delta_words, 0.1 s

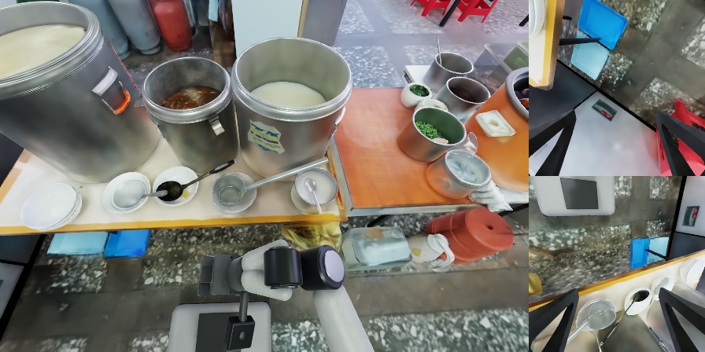R -72 516 37, -44 90 -2, -90 -44 -2, 89. L -719 649 -45, -19 93 32, 48 37 -79, 89. Base. Camera 807, 2 87 49, 100 -2 0

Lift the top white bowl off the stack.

R right 0 B509498500
